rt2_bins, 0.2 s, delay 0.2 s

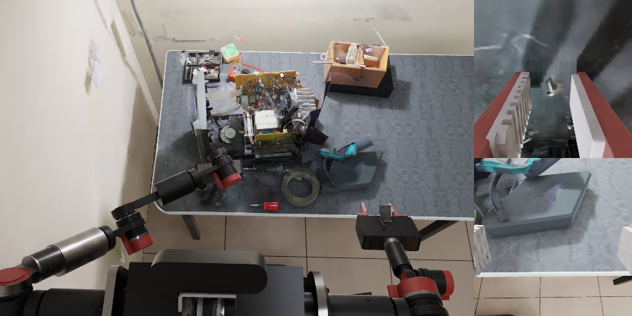R 308 -415 201, 76 -2 -65, -1 -100 2, 70. L 445 33 19, 11 1 -99, -13 99 0, 20. Camera -39 -47 1383, 38 2 -92, 2 -100 -1

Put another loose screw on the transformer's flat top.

0 128 128 128 128 128 128 0 129 128 127 128 128 128 179
